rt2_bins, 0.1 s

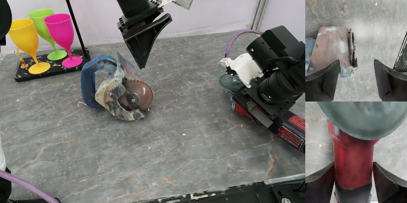R 209 -273 51, 54 -11 -84, 46 -79 40, 62. L 282 34 193, -12 -36 -92, -97 -15 18, 63. Camera -144 24 441, 73 -2 -68, -6 -100 -4

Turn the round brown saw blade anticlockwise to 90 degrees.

0 128 128 129 127 128 129 194 128 128 128 128 128 128 75
